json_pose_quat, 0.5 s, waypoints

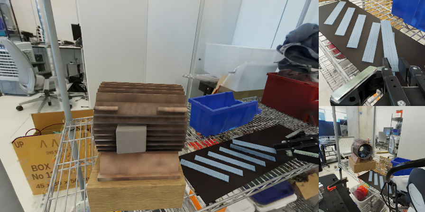R 551 -90 49, 51 71 -49, 84 -54 10, 22. Camera 267 423 365, 87 -27 -42, -26 -96 7
{"arm": {"position": [0.551, -0.090, 0.049], "rotation": [0.205, -0.744, -0.436, -0.464], "gripper": 0.022}}

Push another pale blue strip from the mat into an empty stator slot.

{"arm": {"position": [0.529, -0.023, 0.106], "rotation": [0.173, -0.684, -0.498, -0.504], "gripper": 0.000}}
